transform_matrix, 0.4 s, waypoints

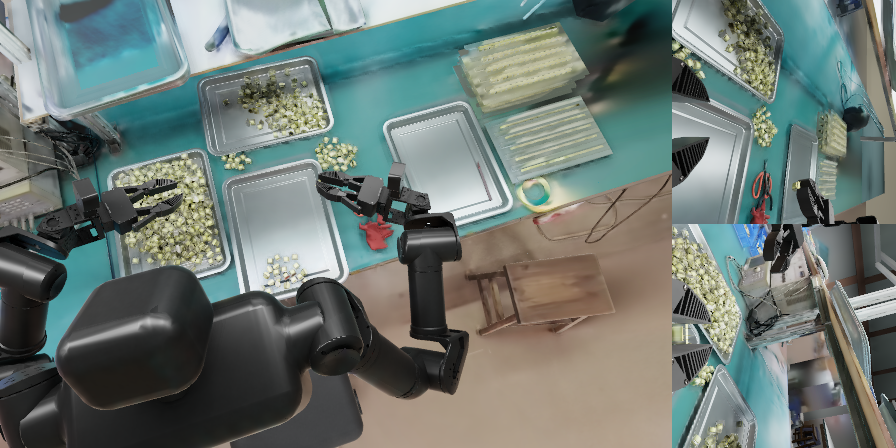R 335 -310 194, 59 81 -6, 78 -58 -24, 16. L 397 18 231, 26 -88 -40, -96 -27 -4, 28. Camera -22 -232 1062, 27 -9 -96, -30 -95 0
right matrix: 0.230 0.776 0.588 0.335 -0.097 -0.583 0.807 -0.310 0.968 -0.243 -0.058 0.194; gripper: 0.016
left matrix: 0.076 -0.961 0.265 0.397 -0.391 -0.273 -0.879 0.018 0.917 -0.037 -0.396 0.231; gripper: 0.028

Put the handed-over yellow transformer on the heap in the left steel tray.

right matrix: -0.017 0.924 0.382 0.343 -0.271 -0.372 0.888 -0.191 0.962 -0.088 0.257 0.232; gripper: 0.000
left matrix: -0.061 -0.993 -0.098 0.375 -0.434 0.114 -0.894 -0.056 0.899 -0.012 -0.438 0.235
